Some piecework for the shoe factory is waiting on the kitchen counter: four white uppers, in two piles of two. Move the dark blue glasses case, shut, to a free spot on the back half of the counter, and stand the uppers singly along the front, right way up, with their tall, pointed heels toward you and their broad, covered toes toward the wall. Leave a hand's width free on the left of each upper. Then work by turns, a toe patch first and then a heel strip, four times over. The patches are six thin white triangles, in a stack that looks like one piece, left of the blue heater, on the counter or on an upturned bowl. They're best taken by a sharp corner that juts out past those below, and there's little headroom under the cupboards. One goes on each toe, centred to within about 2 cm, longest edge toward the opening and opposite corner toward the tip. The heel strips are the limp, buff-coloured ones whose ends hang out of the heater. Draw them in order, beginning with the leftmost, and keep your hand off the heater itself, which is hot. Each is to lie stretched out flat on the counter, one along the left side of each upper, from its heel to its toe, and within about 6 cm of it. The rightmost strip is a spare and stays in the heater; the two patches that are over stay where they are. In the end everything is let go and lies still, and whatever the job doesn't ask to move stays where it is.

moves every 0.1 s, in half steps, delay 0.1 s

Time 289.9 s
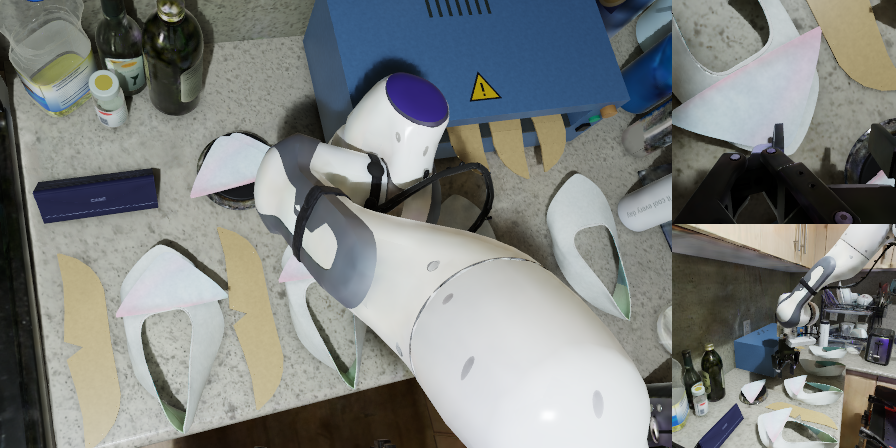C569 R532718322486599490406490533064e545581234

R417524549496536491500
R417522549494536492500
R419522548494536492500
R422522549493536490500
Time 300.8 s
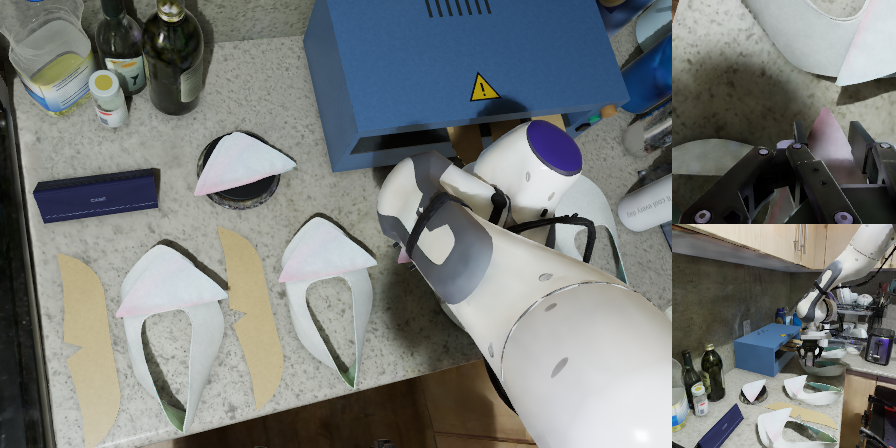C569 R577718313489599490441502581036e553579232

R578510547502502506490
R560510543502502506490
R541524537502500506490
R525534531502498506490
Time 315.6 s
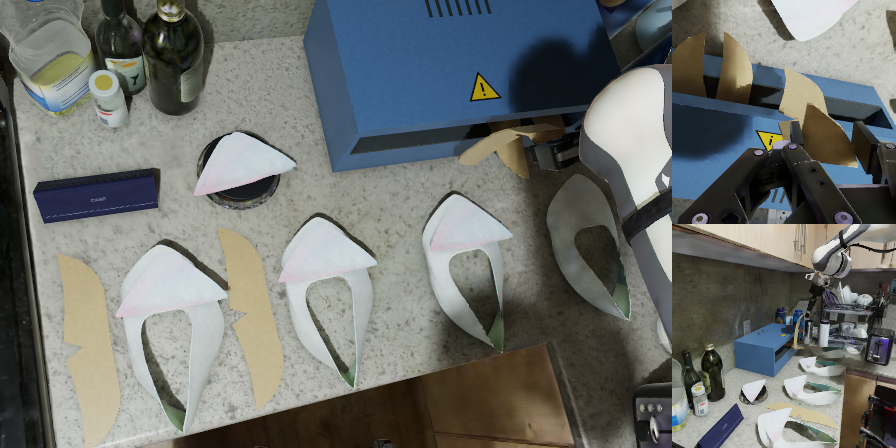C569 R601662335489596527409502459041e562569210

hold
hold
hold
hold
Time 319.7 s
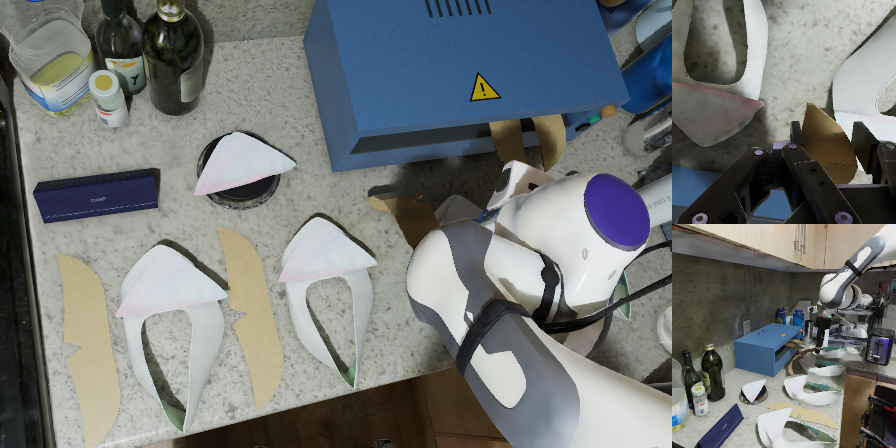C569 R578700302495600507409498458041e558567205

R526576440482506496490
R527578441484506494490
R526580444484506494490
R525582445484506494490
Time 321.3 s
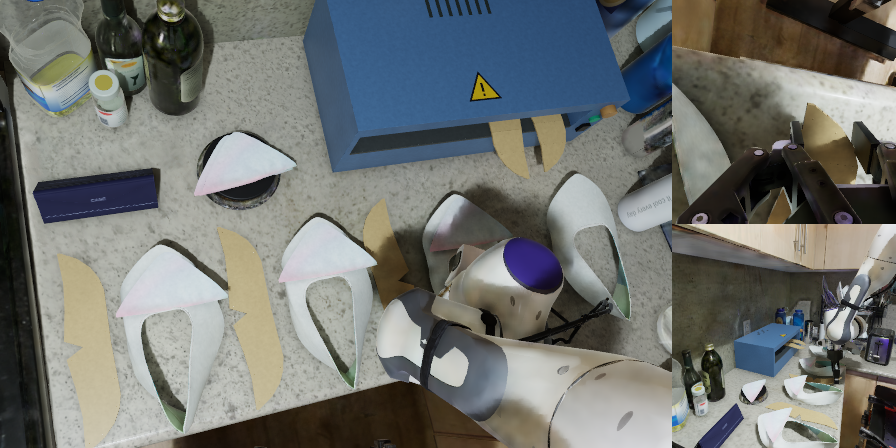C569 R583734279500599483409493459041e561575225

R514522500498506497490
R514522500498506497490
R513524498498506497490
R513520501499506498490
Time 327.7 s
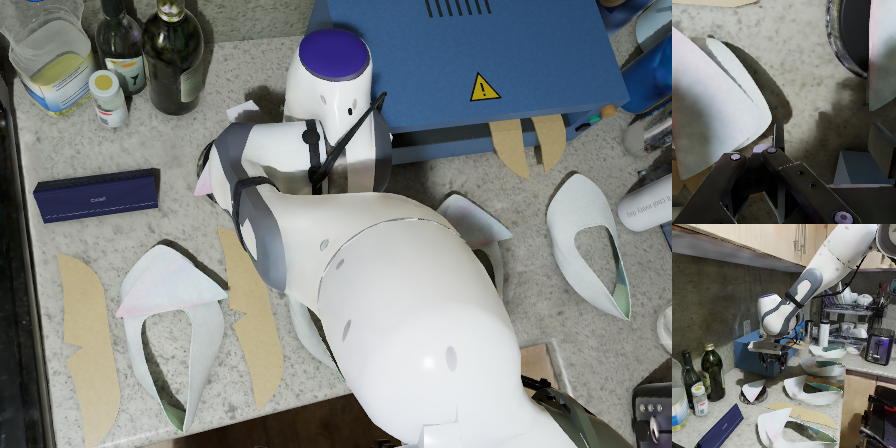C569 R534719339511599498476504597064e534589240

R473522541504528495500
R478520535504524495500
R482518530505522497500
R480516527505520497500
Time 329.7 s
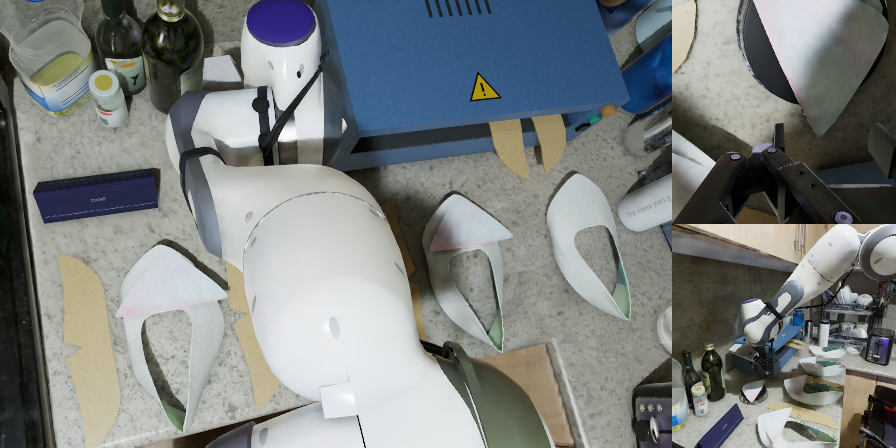C569 R527723350514599500502500600064e525599246

hold
hold
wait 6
R504520499500500500495
R513540501500500500495
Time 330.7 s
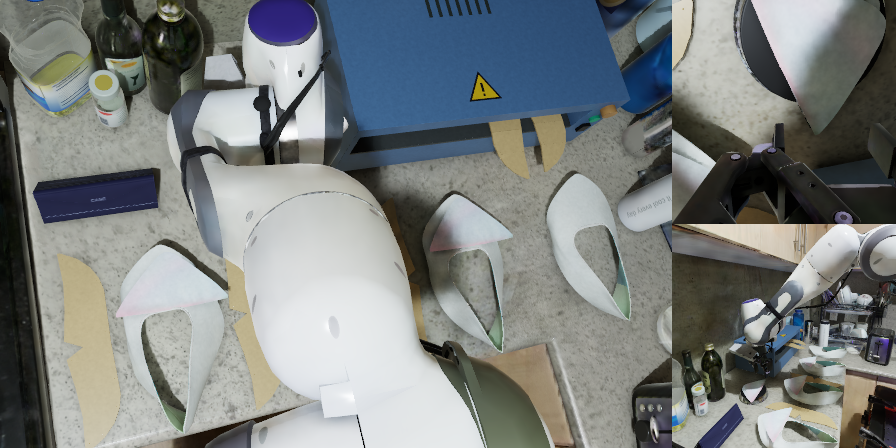C569 R527723350514599500502500600062e525600247

R514556502
R515568504
R511560509
R507550510
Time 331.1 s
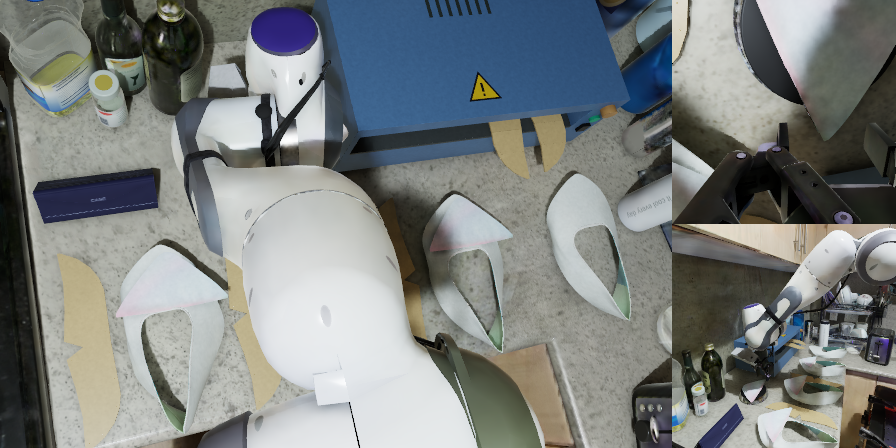C569 R529730349515599498504501600059e525602248

R502530513
R498516514
R496508515
R496506515
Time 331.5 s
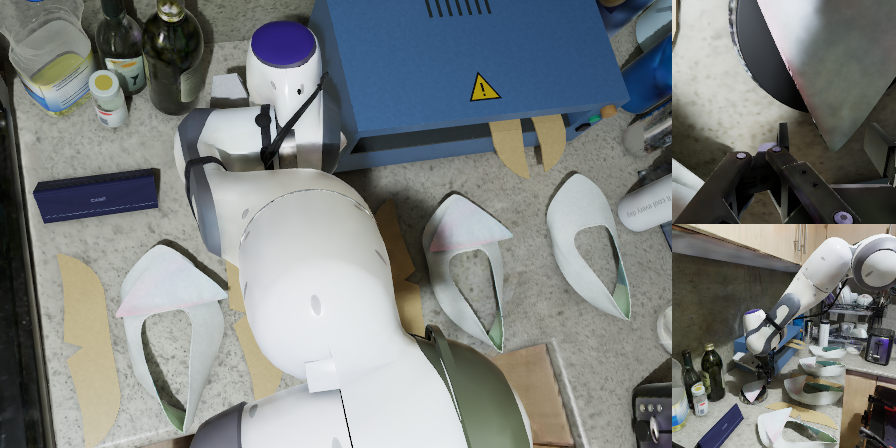C569 R530733348515599498504501600059e524604249

R498506514
R498508511
R500508510501496502460
R500508507501496502460
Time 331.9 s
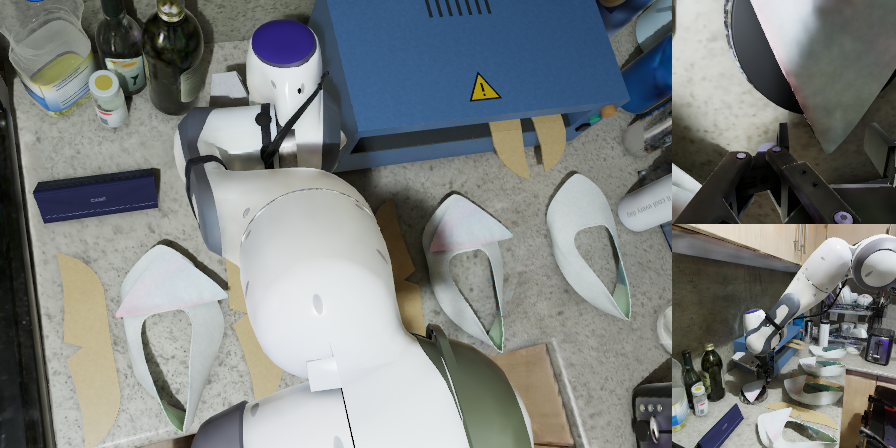C569 R529733350514599499503500600055e525605250

R501506504500498500460
R500502503500500500460
R498500501500500500465
R499498498500500500468
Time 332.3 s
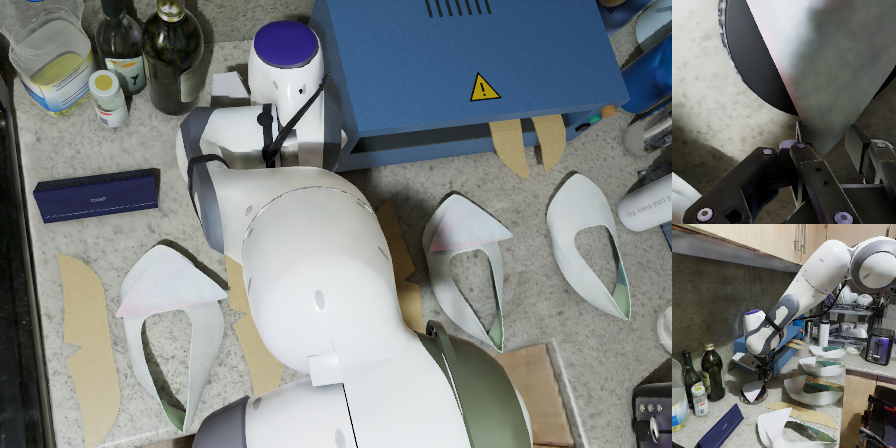C569 R530734350514599500502500600032e525605250

R499500498500500500468
R500498497500500500468
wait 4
R500472497
R500444497
R500418497
R503398493
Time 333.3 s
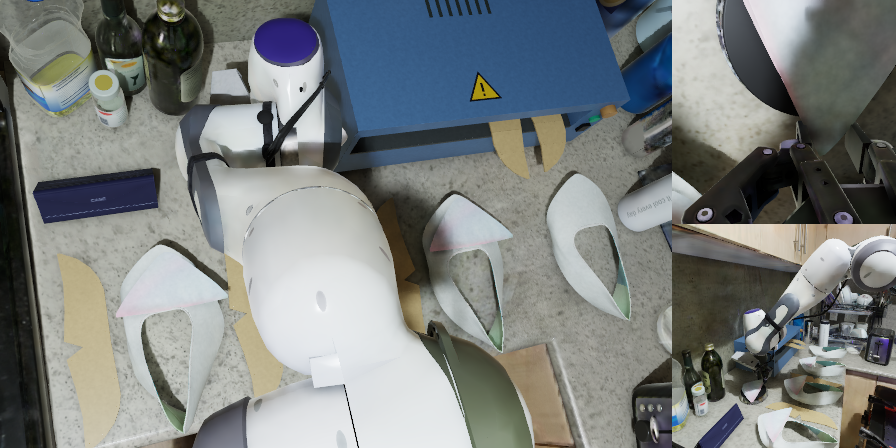C569 R529731352513599501502498600032e525604249

R503416488
R504442482
R506470478495500496490
R508490477494500495490
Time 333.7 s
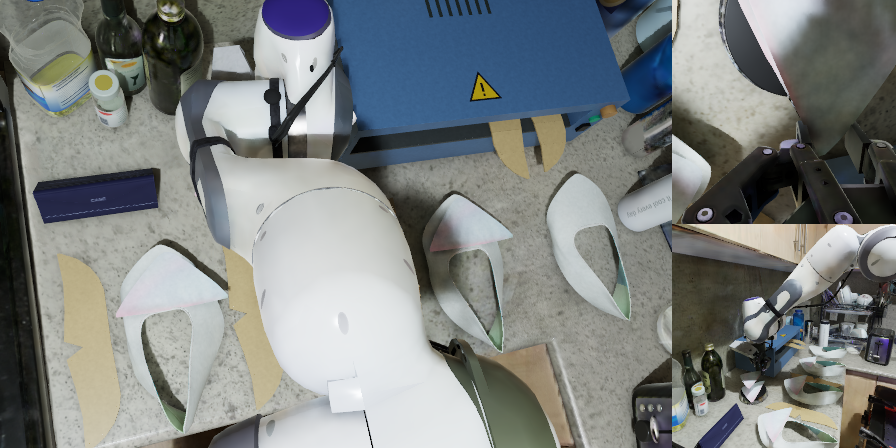C569 R528721353512599502502498600032e526600247

R511494477494500495490
R509494479494500495490
R508492484
R507492490
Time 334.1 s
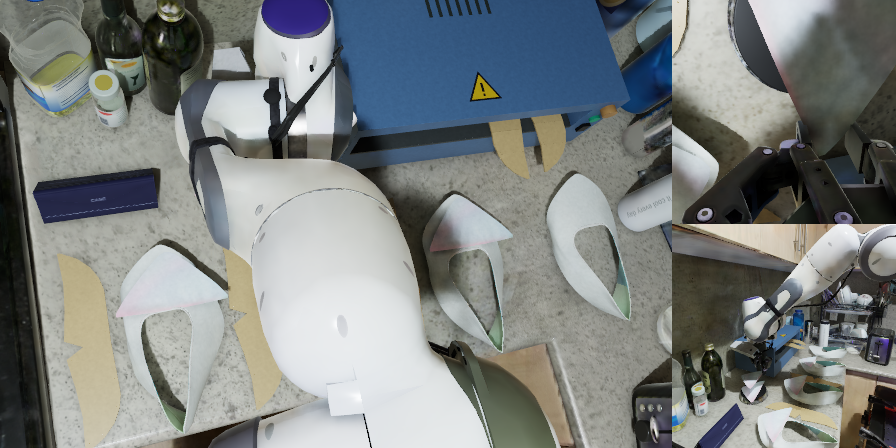C569 R529721351513599500502500600032e526599246

R505492494
R505492497
R502496499
hold
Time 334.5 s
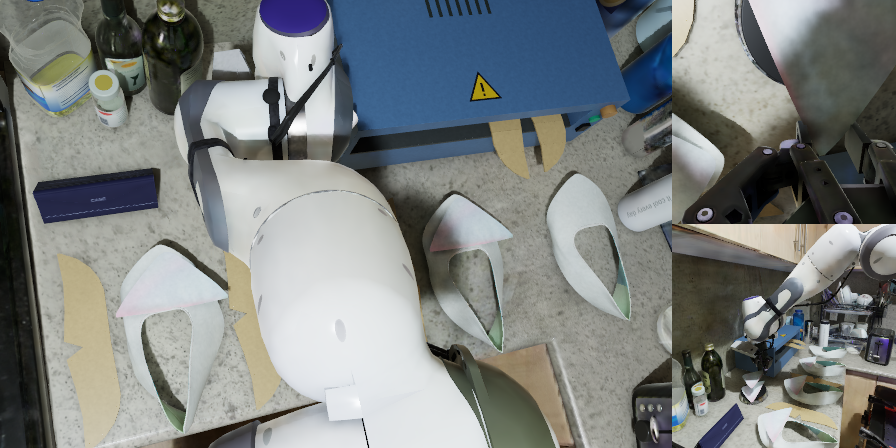C569 R530720350514599499502501600032e526599246

hold
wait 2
R507478465
R515456432
R529436403
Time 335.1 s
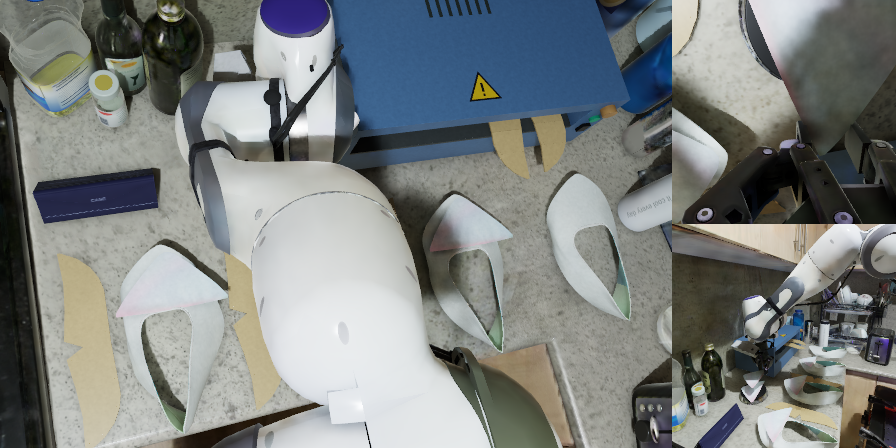C569 R531719347515599498502502600032e527595243

R540422388
R555428402505502504490
R567442418507502503490
R571458437507504503490
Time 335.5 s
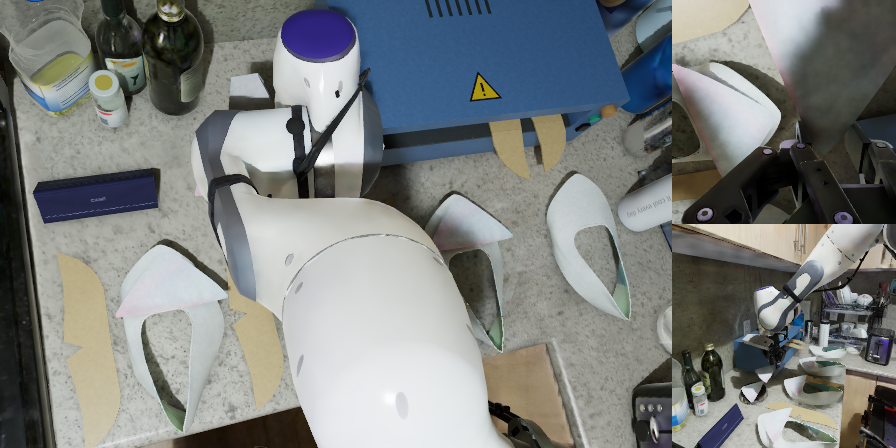C569 R538709333516599497503503600032e530584233

R579474463507504503490
R583484482506502501490
R583490499507500500490
R590494512507498500490
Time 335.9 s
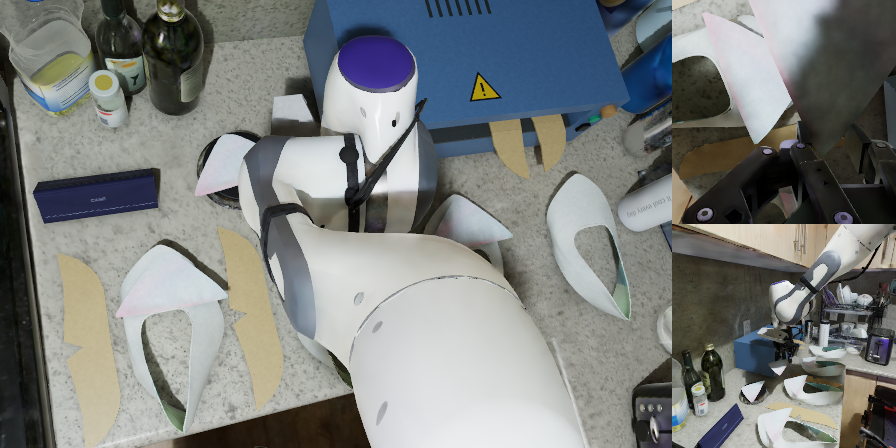C569 R551706327516599497506502600032e536579228

R594496518507498500490
R595496523507498500490
R596496524507500500490
R597498526506500498490
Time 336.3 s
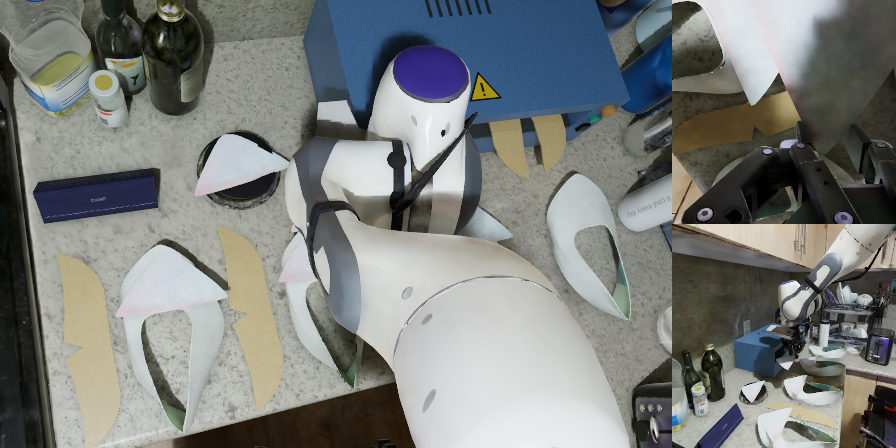C569 R564705327517599497508501600032e539578228

R594500528
R595502530506498498490
R599502535506498498490
R598504538506500498490
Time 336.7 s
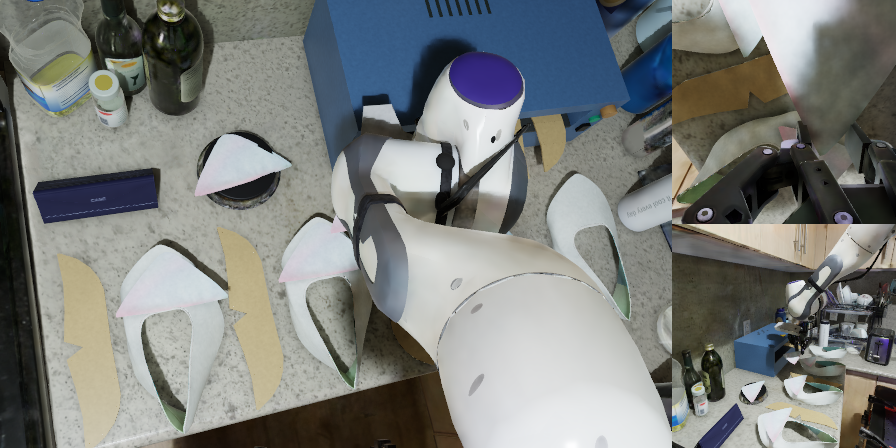C569 R578705326517598497510501600032e543578230

R599504542506500498490
R600506544506500498490
R596506544506500498490
R599508545506500498490
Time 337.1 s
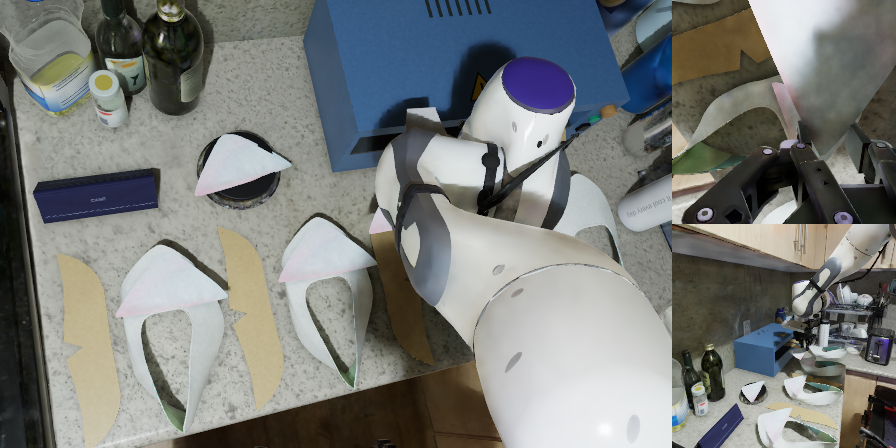C569 R592704327519598497512501599032e546580232

R601508545506500498490
R601508545506500498490
R604508546506500498490
R606508545506500498490
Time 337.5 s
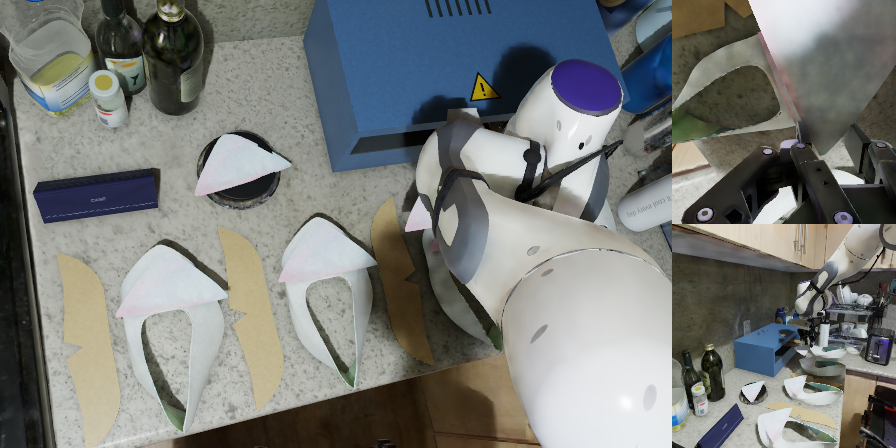C569 R606704328519598497514500599032e549582236

R601508545506500498490
R603508544
R605508543505500497490
R601508541
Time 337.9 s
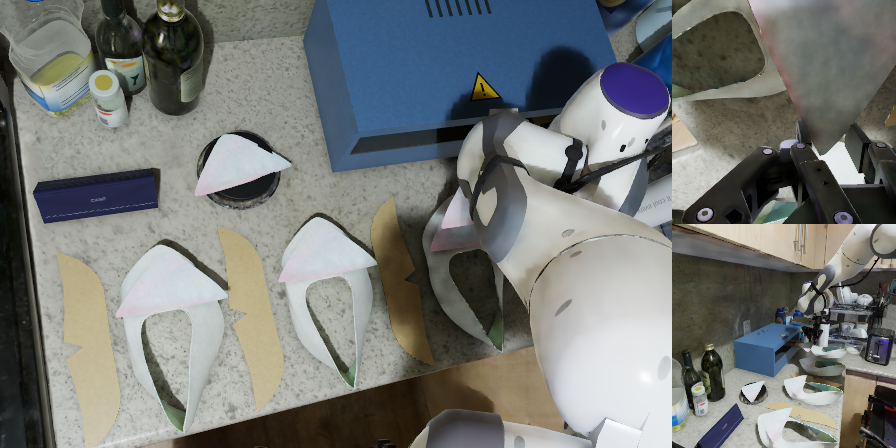C569 R620704330521598498515499599032e553586240

R601510541
R602510540504500499490
R600510539
R600510539503500500490
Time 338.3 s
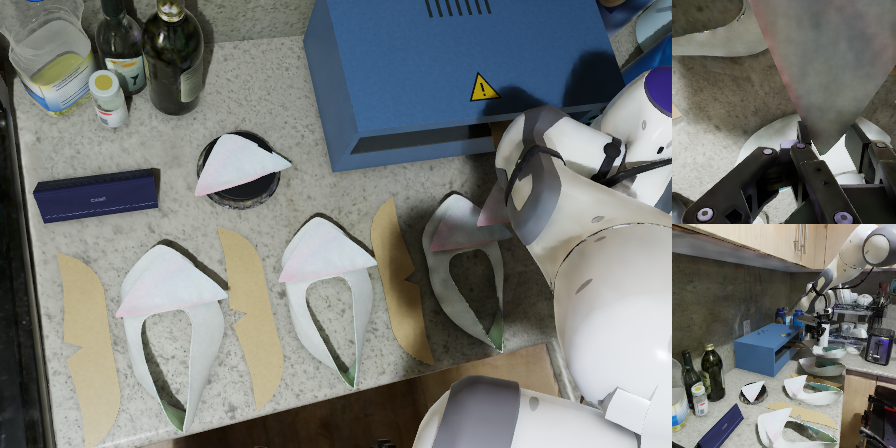C569 R635704331523597499517497598032e557590244

R600512539
R596514542503498500490
R597516543
R599516542503498500490
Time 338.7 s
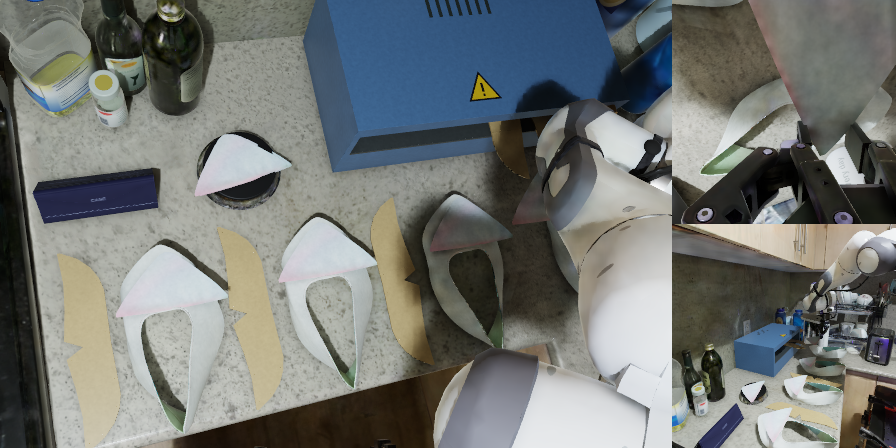C569 R649703332524597498519497598032e563595247

R596516542
R596520542503500500490
R599524542
R595526543
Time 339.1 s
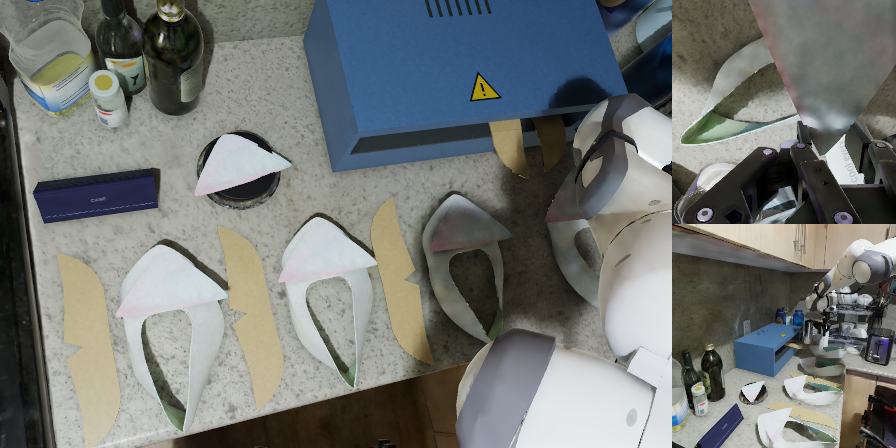C569 R663703333525597498522497598032e570601251

R587548543504496502490
R579570542
R562576539504496502490
R540586538504496502490
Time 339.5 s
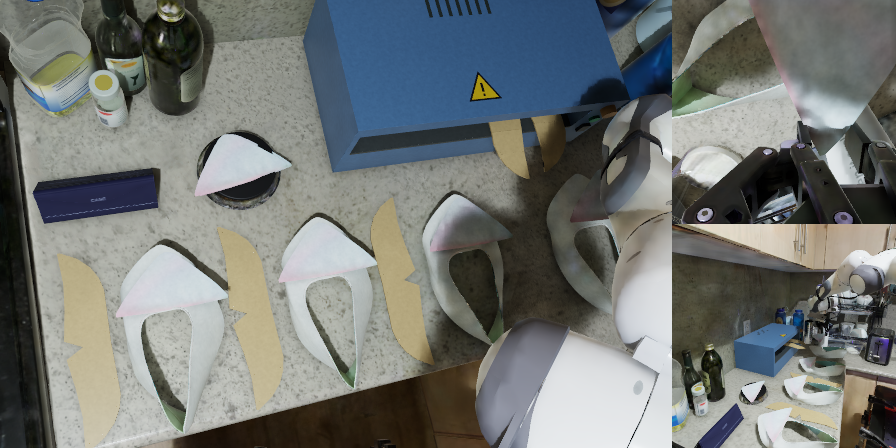C569 R675708334526597497523496597032e577609254

R521582536504494502490
R508576536505494504490
R506566535507494503490
R509556533508494501490
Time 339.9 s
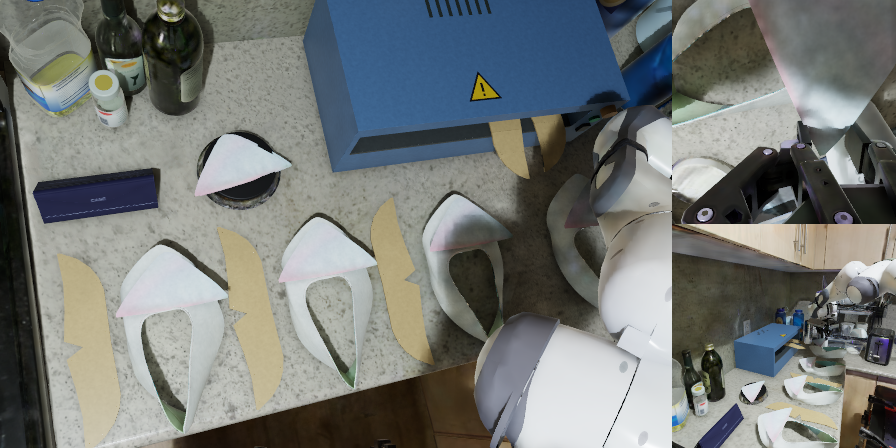C569 R676718335525597496523498597032e580617256

R509548530508494501490
R511540529508496501490
R510538527508496501490
R510538527508496501490
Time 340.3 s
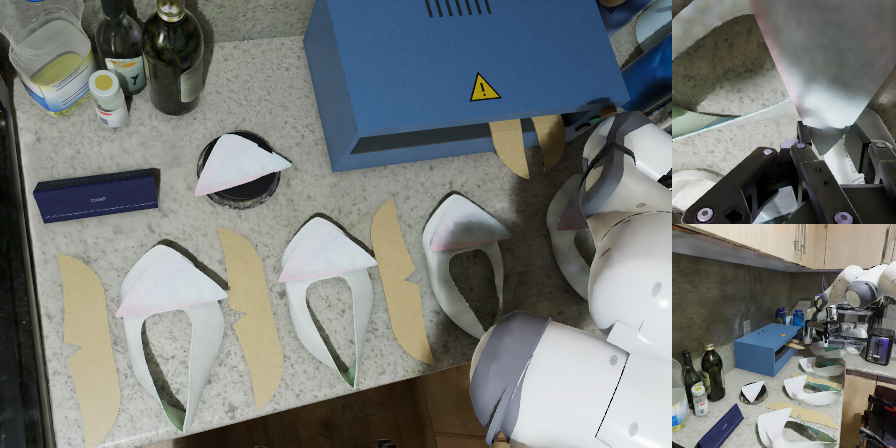C569 R676722335526597496523498597032e580619257

R508538529508496501490
R508540529508496501490
R507534527508496501490
R507528527510496503490
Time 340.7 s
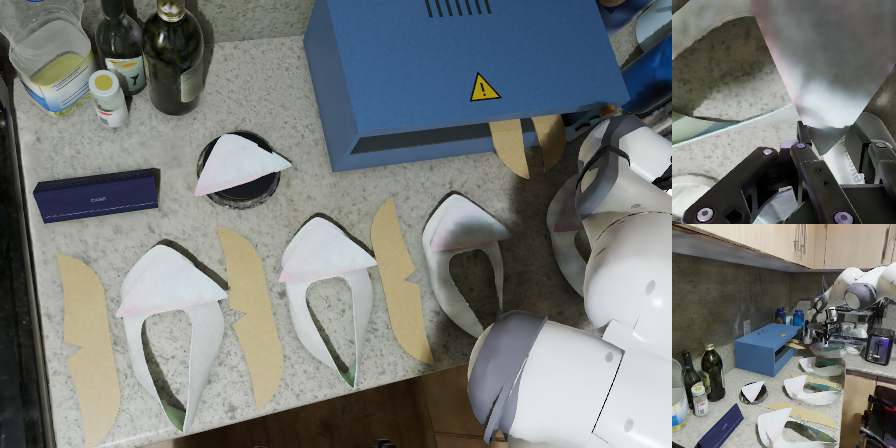C569 R676724335526597496522498597032e581621257

R507524527510496503490
R507520527510496503490
R509520526508496501490
R507520527508496501490
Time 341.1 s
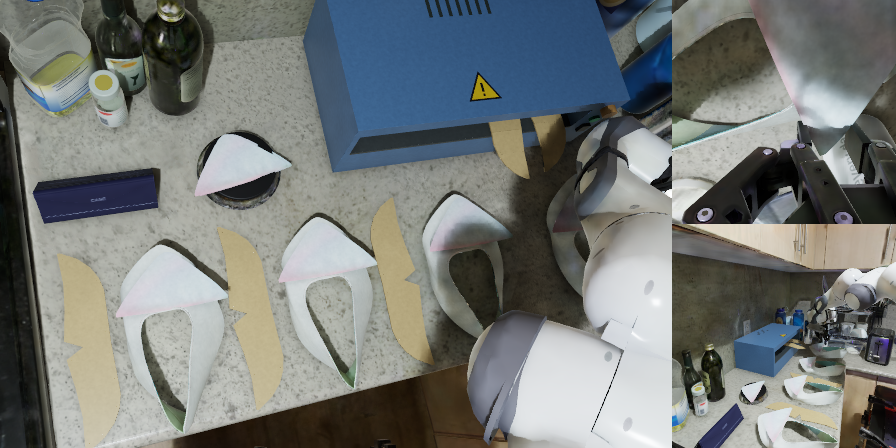C569 R677725336525597497523497597032e581622257

R508520521506496501490
R505514514
R504508509
R501500504
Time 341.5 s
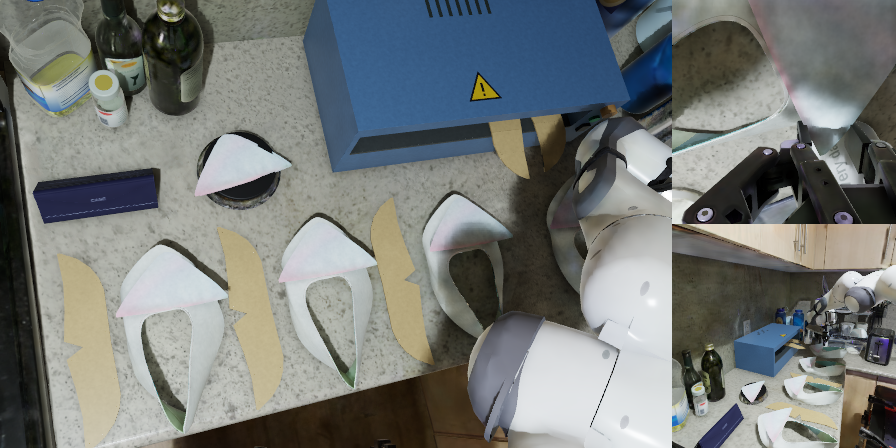C569 R677728338525597499521495598031e582624258

hold
R499496498
R498498497
R499498496
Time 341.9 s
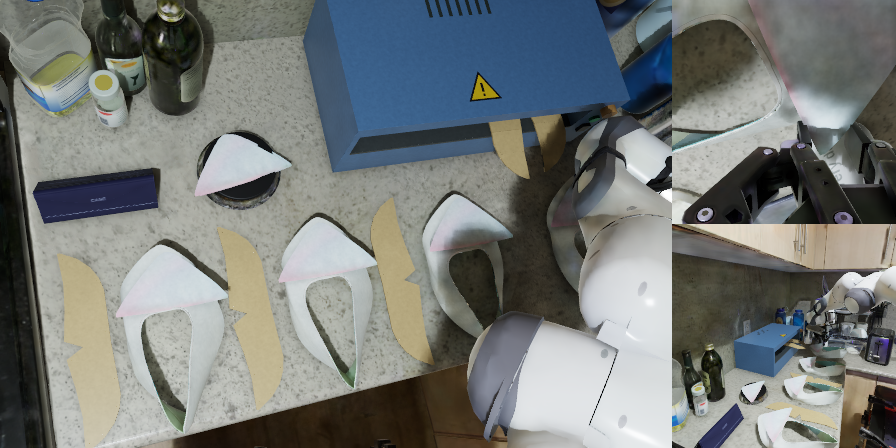C569 R678727339525597500521495598031e582625258

R499498496
R499498496
R498498497
R498498497
R498498497
R498498497498500501517
R498498497498500501517
R498498497498500501517
R498498497498500501509
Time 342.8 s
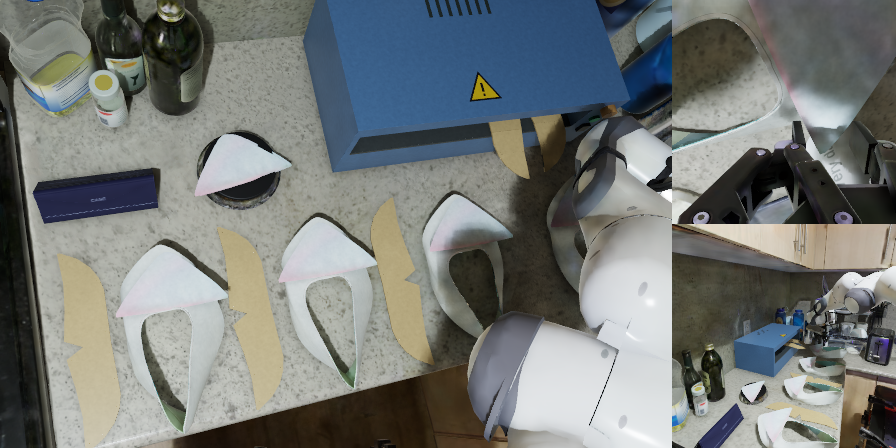C569 R678727339525597500521495598048e583625258

R498498497
R498498497
hold
hold
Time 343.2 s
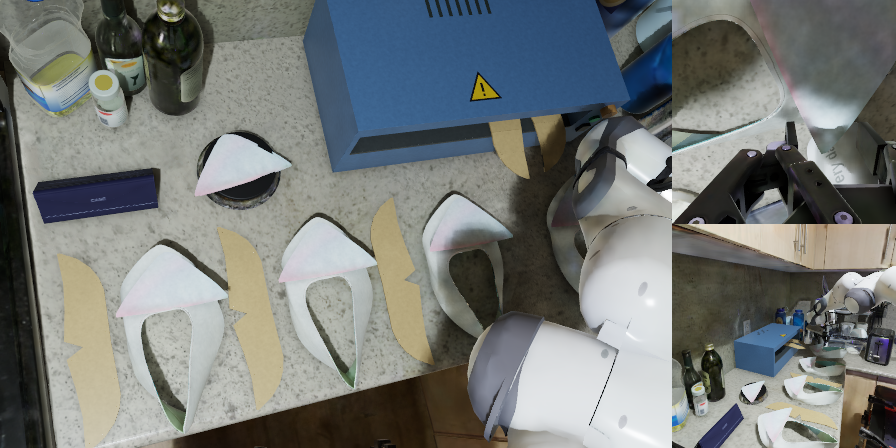C569 R677728339525597499521495598048e583625258

hold
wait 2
R496472498
R492444496
R479434498498488501514
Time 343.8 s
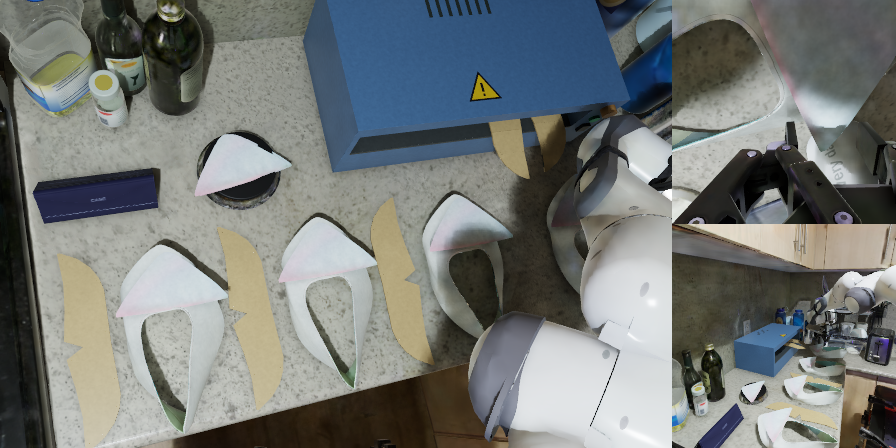C569 R678725339525597500521495598048e582623257

R462434498498476504514
R450456496496462505511
R445478495495454506500
R442494495493450507500
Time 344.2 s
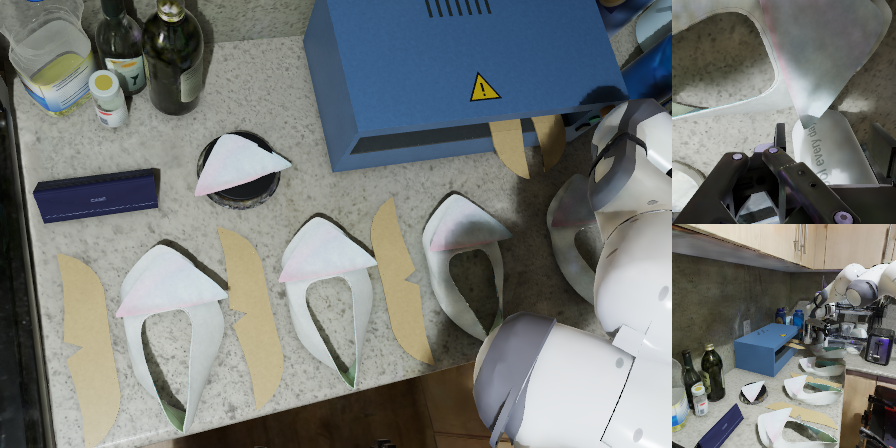C569 R673716341522597503505496600062e580617256

R444500498495448506500
R448500500495448503500
R452498502497446502500
R455496503500446500500
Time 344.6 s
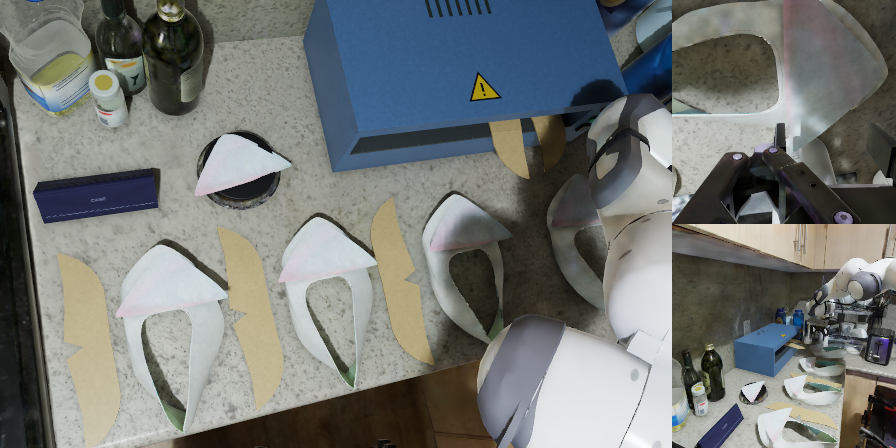C569 R665716342517599504479499598062e579612254

R458494503500446500500
R458494500503446500500
R460494502503446500500
R460494502502446499500
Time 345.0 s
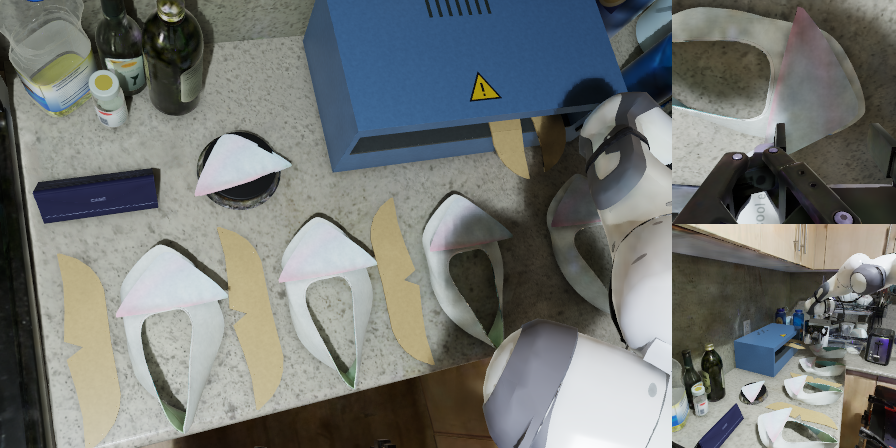C569 R659715343512599509453498588062e578608252

R460494502502446499500
R458494503503446498500
R458494503505446497500
R461494504505446497500
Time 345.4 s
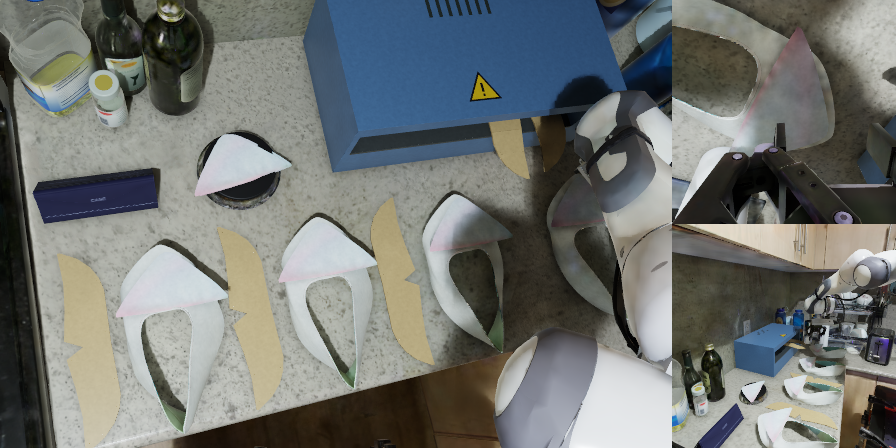C569 R652714345508599512431496572062e578604250

R461494501505446497500
R464494501505446494500
R464494501507446493500
R464494501507446493500
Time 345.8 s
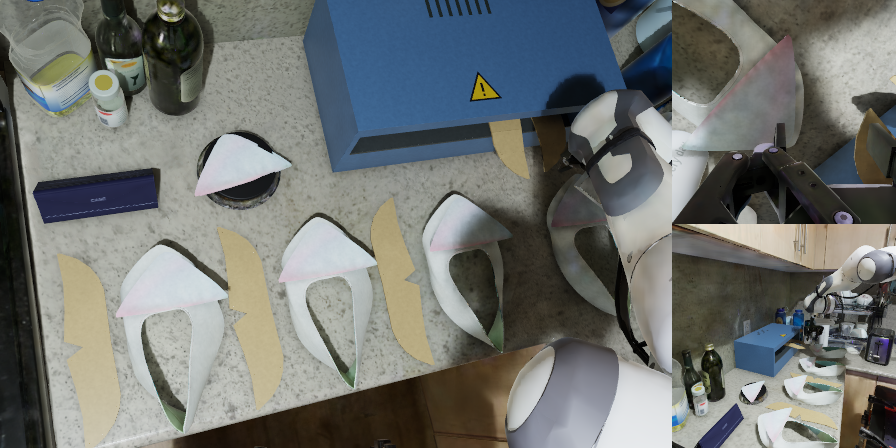C569 R645713347503599516414495550062e579601248

R461494501508448494500
R464494501507448493500
R464494501509448491500
R465494503509448491500
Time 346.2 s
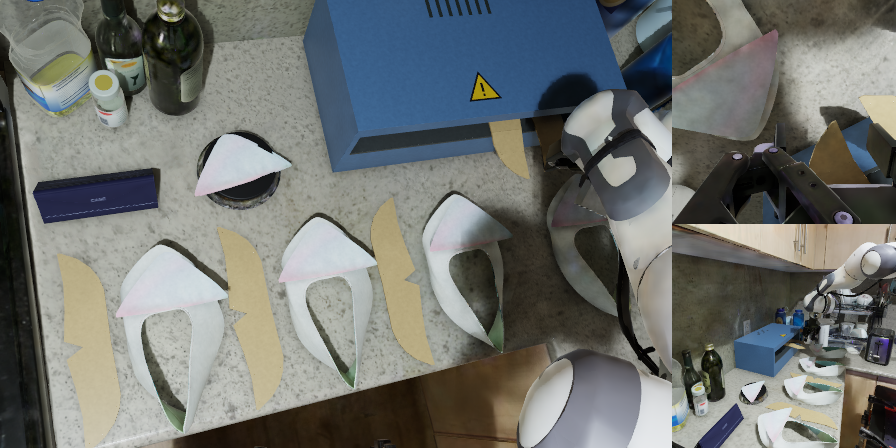C569 R639712348499598519403494525062e579598246

R464494501510448490500
R465494503510448490500
R467496502512448489500
R468496501512452489500
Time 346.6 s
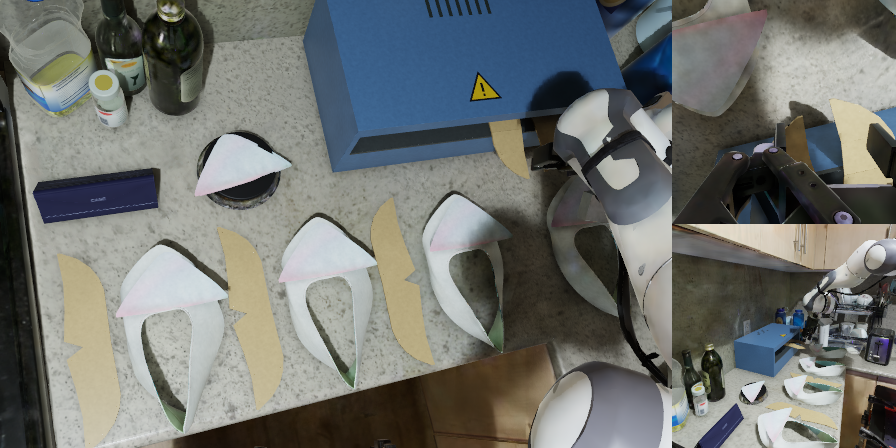C569 R632711350495597523400495497062e580596244

R473496500510458490500
R479496498509466491500
R489498498507478493500
R493500497507482493500
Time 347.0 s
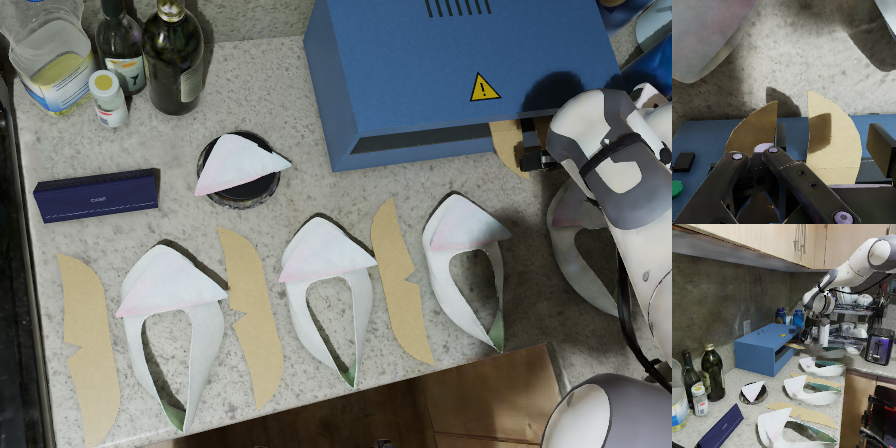C569 R627710351492596525403498477062e580595242

R493500497509482491500
R492500499509480491500
R489500498510478493500
R492500499508482494500
